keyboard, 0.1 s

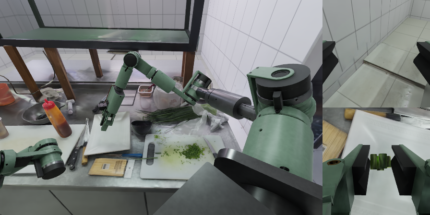R -273 500 525, -46 86 -21, -41 0 91, 22. L -625 455 139, -83 25 -49, -51 0 86, 74. Base. Head -41 37. Camera 631, 0 60 80, 100 1 0

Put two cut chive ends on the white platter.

R> a2 f39 w2
